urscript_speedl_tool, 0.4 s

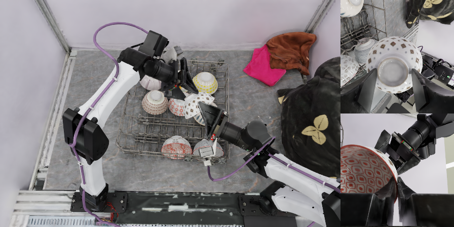R 85 690 397, -89 -10 44, -5 -95 -30, 5. L 51 706 460, 78 62 2, 62 -78 -7, 55. Camera 978, -2 88 48, 100 2 0

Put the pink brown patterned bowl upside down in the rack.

speedl(in_tool([0.001, 0.005, 0.000, -0.02, 0.00, -0.01]), a=5) # right
rq_move(171) # right
speedl(in_tool([-0.003, 0.001, 0.000, 0.00, -0.01, -0.01]), a=5) # left
rq_move(219) # left
